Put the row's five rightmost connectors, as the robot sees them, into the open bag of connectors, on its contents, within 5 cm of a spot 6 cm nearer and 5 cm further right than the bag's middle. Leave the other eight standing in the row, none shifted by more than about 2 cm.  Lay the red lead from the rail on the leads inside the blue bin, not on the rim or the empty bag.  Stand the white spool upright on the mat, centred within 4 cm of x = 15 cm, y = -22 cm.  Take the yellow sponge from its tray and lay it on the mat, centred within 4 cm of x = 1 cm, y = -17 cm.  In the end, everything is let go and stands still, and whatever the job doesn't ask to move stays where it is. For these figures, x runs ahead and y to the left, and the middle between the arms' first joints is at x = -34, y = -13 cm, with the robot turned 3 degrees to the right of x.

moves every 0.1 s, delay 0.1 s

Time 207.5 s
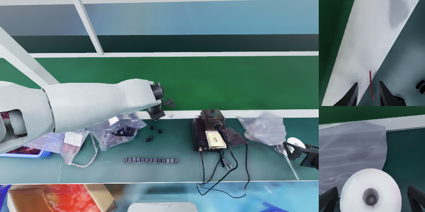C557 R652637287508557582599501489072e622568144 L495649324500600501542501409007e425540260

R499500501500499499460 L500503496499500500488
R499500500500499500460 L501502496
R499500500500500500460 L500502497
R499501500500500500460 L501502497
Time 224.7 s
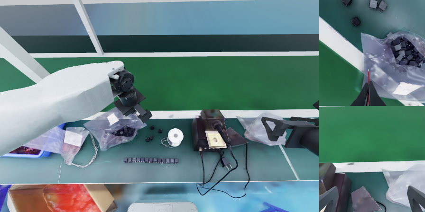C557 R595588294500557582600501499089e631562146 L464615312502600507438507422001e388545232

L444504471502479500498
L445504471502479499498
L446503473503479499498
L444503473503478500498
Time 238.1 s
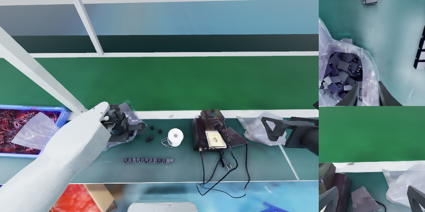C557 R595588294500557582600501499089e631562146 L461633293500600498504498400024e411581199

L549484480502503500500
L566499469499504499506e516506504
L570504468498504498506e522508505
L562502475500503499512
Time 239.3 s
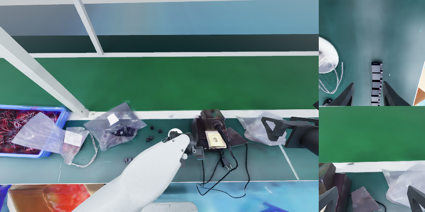C557 R595588294500557582600501499089e631562146 L516640271500600501496501400036e437589197

L500504497
hold
hold
hold
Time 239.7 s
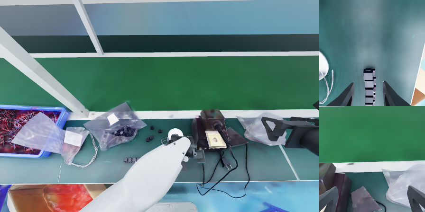C557 R595588294500557582600501499089e631562146 L516641271500600500496500400036e438590195

hold
L500505499
L500509499500498500500
L500516498500497500500
L501520496499497500500e520507479
L502518494e523507477
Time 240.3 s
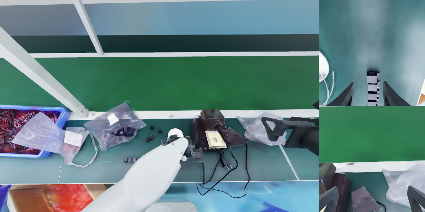C557 R595588294500557582600501499089e631562146 L514646272500600501499501400036e440590193

L506515492
L507509492
L501505498
L499502500500499500463e509502491
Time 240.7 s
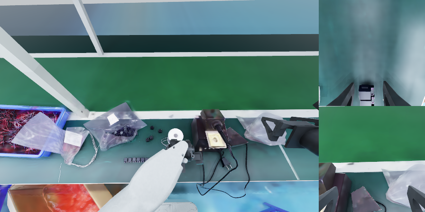C557 R595588294500557582600501499089e631562146 L516650270500600500499500400036e446592188

L499502500500499500463e509502491
L503502496500500500478
L505502494499501500483
L502502496499500500483
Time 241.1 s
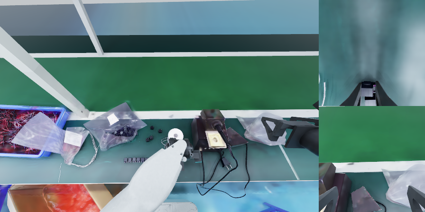C557 R595588294500557582600501499089e631562146 L515650271500600501500501400017e447592187

L500502496499500500483
L500496497
L500490497
L497474501
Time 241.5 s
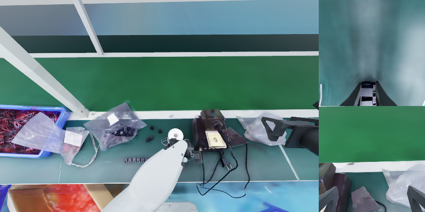C557 R595588294500557582600501499089e631562146 L516649270500600499499499400017e447592187

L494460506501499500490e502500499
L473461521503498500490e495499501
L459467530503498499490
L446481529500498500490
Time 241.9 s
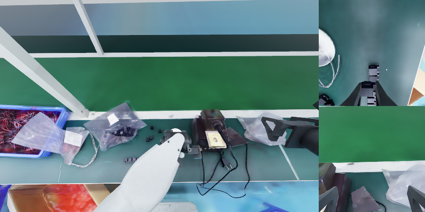C557 R595588294500557582600501499089e631562146 L508635274501600499501499400017e444591188

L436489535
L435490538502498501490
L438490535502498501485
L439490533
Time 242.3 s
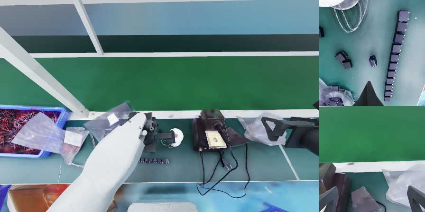C557 R595588294500557582600501499089e631562146 L480631288501600499504499400000e430588193

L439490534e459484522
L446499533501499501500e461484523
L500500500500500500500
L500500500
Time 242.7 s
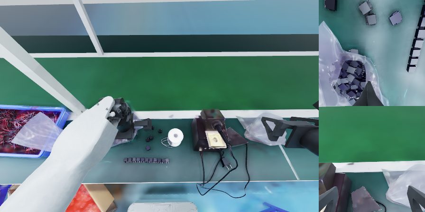C557 R595588294500557582600501499089e631562146 L463631297498600500507500400000e421585197

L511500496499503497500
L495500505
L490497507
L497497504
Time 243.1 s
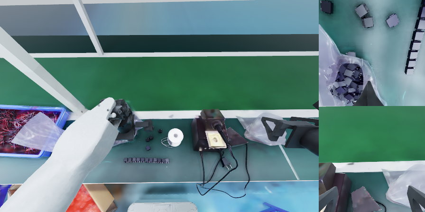C557 R595588294500557582600501499089e631562146 L467631294502600498504498400000e421585197

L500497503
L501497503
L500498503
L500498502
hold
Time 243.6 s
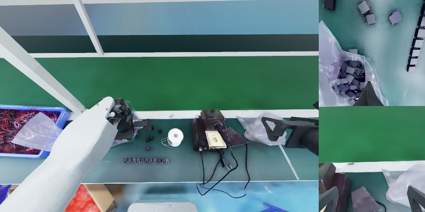C557 R595588294500557582600501499089e631562146 L467631294501600498504498400000e421585198

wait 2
L502500499500504500514
L504500498500508500506
L508501496500516500507
L510501494501522500500e477488511
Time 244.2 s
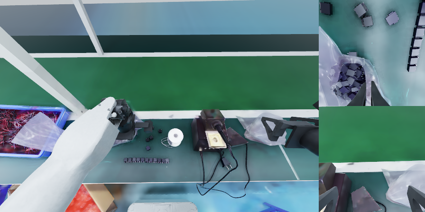C557 R595588294500557582600501499089e631562146 L469631294501600498491498400005e419584199

L511500493501525500510e472485514
L504497496501525502508
L503496500502524501512
L512498495502525500509
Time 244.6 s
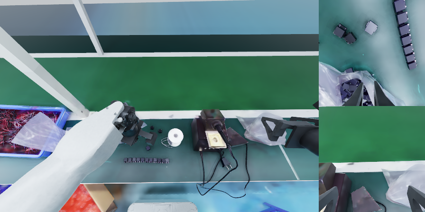C557 R595588294500557582600501499089e631562146 L473632291500600499456499410017e412580203

L516501491501525500512e483487515
L514502491500525500508e482485518
L505500498501525501512
L503498504503524501509
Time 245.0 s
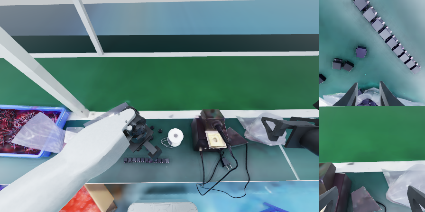C557 R595588294500557582600501499089e631562146 L480633287500600499426499433031e408577207

L513509496501514500505
L519518490500504500500e505500506
L517520491e505500506
L510516495
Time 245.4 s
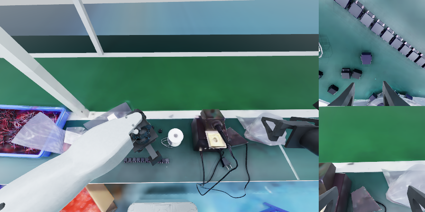C557 R595588294500557582600501499089e631562146 L486639283499600500417499445035e408576209

L503507503
L502505502
L501504500
L501502499e498498503
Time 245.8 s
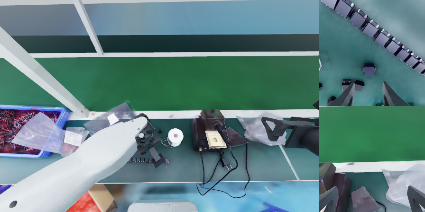C557 R595588294500557582600501499089e631562146 L487641285499600501417500444035e409576210

Le498497503
hold
L498500501
L499500501
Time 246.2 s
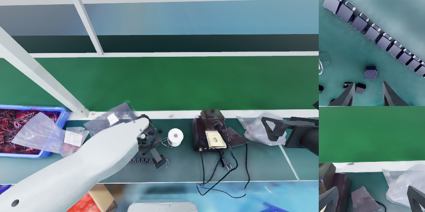C557 R595588294500557582600501499089e631562146 L488641284499600501417500444035e409576211

hold
hold
L499505499
L499509499
L498516498
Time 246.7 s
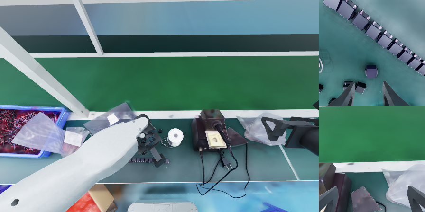C557 R595588294500557582600501499089e631562146 L487642285500600501418500443035e409576211

L498520497
L499519497
L501515496
L503509497e501499502
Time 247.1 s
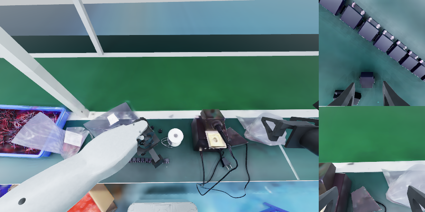C557 R595588294500557582600501499089e631562146 L486649285499600501418500443035e409576210

L503505498e500499503
L501502499500500500464
L500500501500500500464
L500500500500500500479
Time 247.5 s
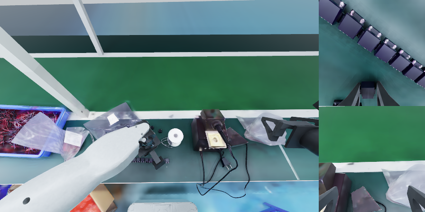C557 R595588294500557582600501499089e631562146 L487650284500600501418500443013e409576211

L500501499500500500487
L500501499499500500486
L500501499499500500486
L501494499500496500490
L500487500500492500490
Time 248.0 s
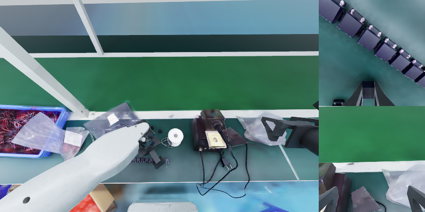C557 R595588294500557582600501499089e631562146 L486650284499600500419499441014e409576210

L499474501500484499490
L498466501500477499490
L490468504500475499490
L484474507500475499490e488493501
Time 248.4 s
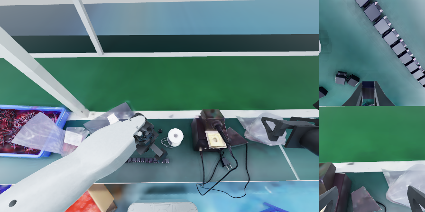C557 R595588294500557582600501499089e631562146 L484637287500600501444501417014e407575209

L474482511499474500490e484491502
L464486517499474501490
L461486524501474501490
L461490520500475500490
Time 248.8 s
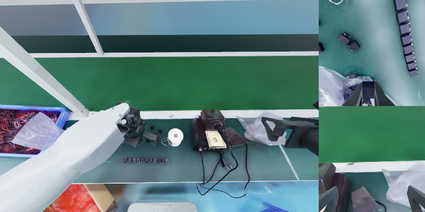C557 R595588294500557582600501499089e631562146 L470629295500600502479502402014e403573209

L464499515498475500490e486492501
L466506514498475500490e490493501
L473516515499486501490
L482523516501496500490
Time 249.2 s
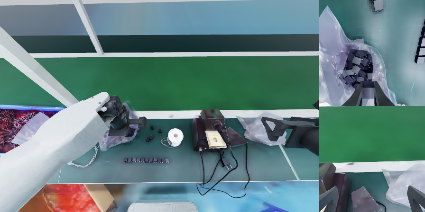C557 R595588294500557582600501499089e631562146 L458631301499600501506501400014e400572209

L495526504
L503522497
L505514496
L504508498
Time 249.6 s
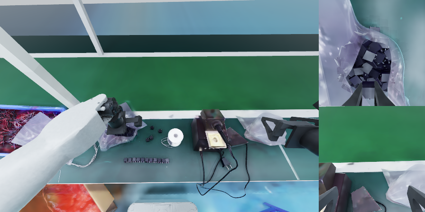C557 R595588294500557582600501499089e631562146 L456640302499600501506501400014e402573209

L502504499
L502502499
L502501498
L502501499
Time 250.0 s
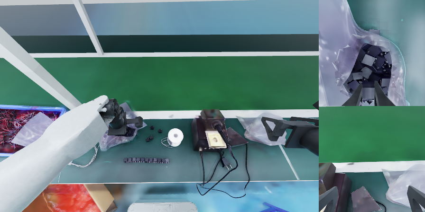C557 R595588294500557582600501499089e631562146 L456640302500600501505501400014e403573209

L502501499
L502501499
L502501499
hold
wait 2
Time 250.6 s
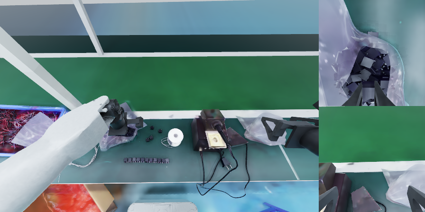C557 R595588294500557582600501499089e631562146 L457641302500600500505500400014e403573209

hold
L500499500500500500514
L500499500500500500510
L501494499500500500508
L502488498
L507476494
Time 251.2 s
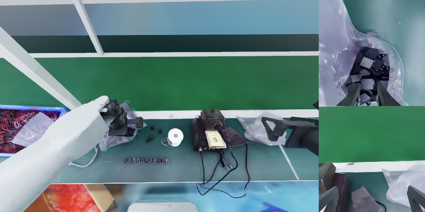C557 R595588294500557582600501499089e631562146 L458639301500600500505500400022e402573209

L511466491500501501500
L529472483
L545482477502502500500
L558496469501503499508
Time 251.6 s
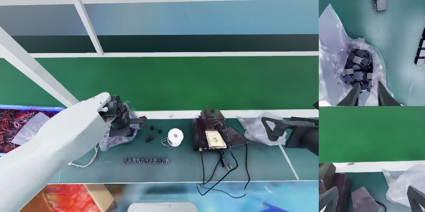C557 R595588294500557582600501499089e631562146 L466629296499600501505501400022e402573209

L563504463499503499508
L562506464500502500512
L561504468500502499508
L559504470500502499505
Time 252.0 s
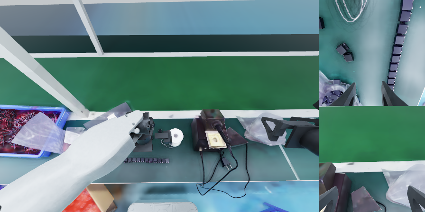C557 R595588294500557582600501499089e631562146 L494633279499600500501500400036e414579208

L556507471
L543514478e538520481
L534523482
L518524486
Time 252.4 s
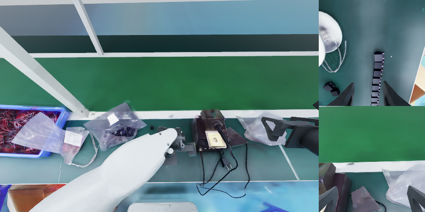C557 R595588294500557582600501499089e631562146 L510637272501600501500501400036e424584205

L505518494
L500507500e511507486
L499501502e508505489
L503501497
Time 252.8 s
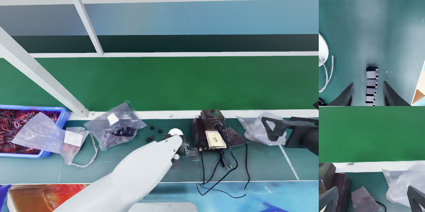C557 R595588294500557582600501499089e631562146 L510641273499600502501502400036e428586201

L504501494
L501500498
hold
hold
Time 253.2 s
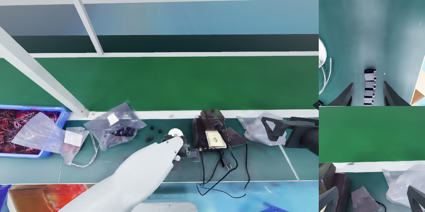C557 R595588294500557582600501499089e631562146 L511642271499600500500500400036e430587199

L500504500
L500509499
L500515498500498500500e515508480
L500520495e520510474
L504519492
L506515489
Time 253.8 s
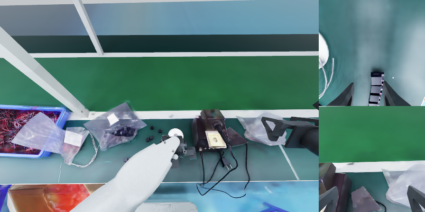C557 R595588294500557582600501499089e631562146 L510648271499600500502500400036e435589194

L502508498e514505486
L499503503e516505485
L503503497500499499463
L506504491499501499463
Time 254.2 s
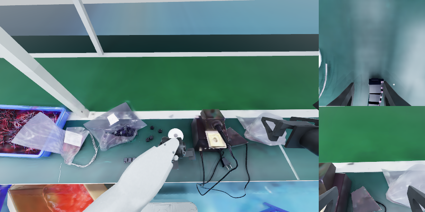C557 R595588294500557582600501499089e631562146 L510649271500600501503501400022e439591190

L502502496499500500478
L500501499499500500484
L499502499500500500484
L499502499500500500484
L500495499
L500489499
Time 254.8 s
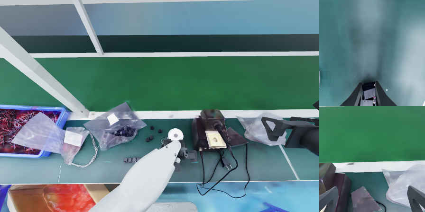C557 R595588294500557582600501499089e631562146 L511649270500600500502500400016e439591189

L495472503
L492457508e499500501
L472457527503499500490e494498504
L458468536503498499490
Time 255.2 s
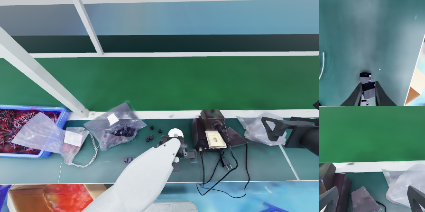C557 R595588294500557582600501499089e631562146 L506636274500600500503500400016e436590191

L446482534
L437487540
L436487543
L440487542501499501490
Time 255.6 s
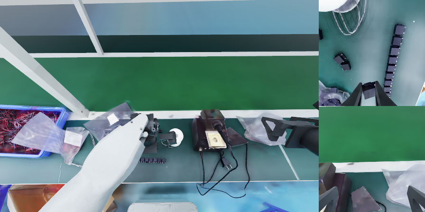C557 R595588294500557582600501499089e631562146 L483631287501600499504499400016e428587195

L446495538
L450502536
L467515525e480488516
L483524515e485491512
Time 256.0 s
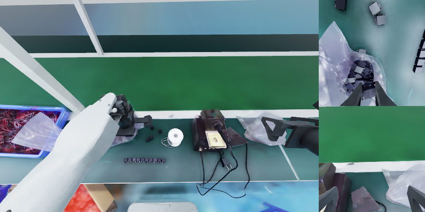C557 R595588294500557582600501499089e631562146 L464634301501600500505500400016e420584201

L492521507
L497515505
L502509502
L504505501e494496504
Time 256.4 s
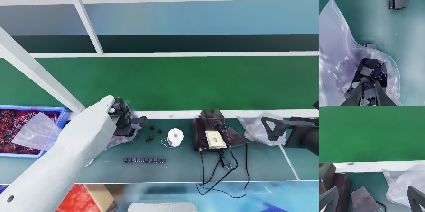C557 R595588294500557582600501499089e631562146 L462640302499600500505500400016e418582203

L503502501e492496504
L497499502
L494495507
L497496505
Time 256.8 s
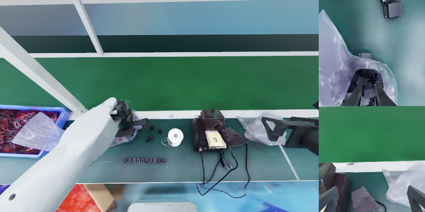C557 R595588294500557582600501499089e631562146 L463641301500600499504499400016e417582204

L500497503
L500497503
L500497503
L500498502
hold
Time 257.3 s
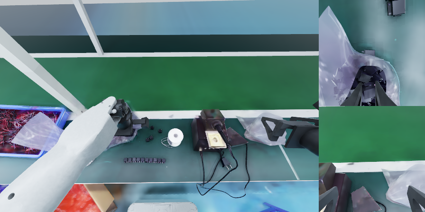C557 R595588294500557582600501499089e631562146 L463641302500600499505499400016e417582204

hold
hold
L500500500500499500514
L500499500500499500508
L501493499500500500506
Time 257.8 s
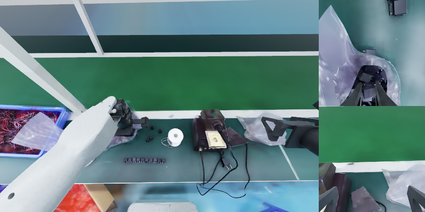C557 R595588294500557582600501499089e631562146 L463641302500600499505499400024e416581204

L502487498e487493505
L509475492e482491505
L511465488
L530474478501501500504
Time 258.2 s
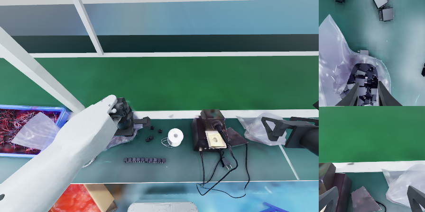C557 R595588294500557582600501499089e631562146 L466632298500600499506499400024e413580205

L547490466
L561505454499503499513
L563510451498503499511e520512487
L558511456499501499506e523512488
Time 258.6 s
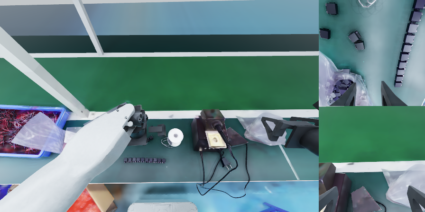C557 R595588294500557582600501499089e631562146 L486631284499600500503500400036e417582202

L555510461
L543516471
L534525476
L518524486e528513476
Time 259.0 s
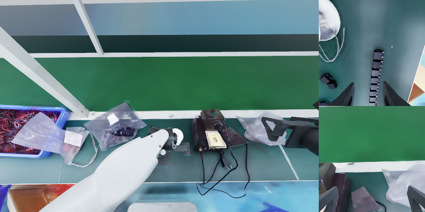C557 R595588294500557582600501499089e631562146 L505636273500600502502502400036e426586197

L507520492e525511476
L505512493
L506506491
L502501497
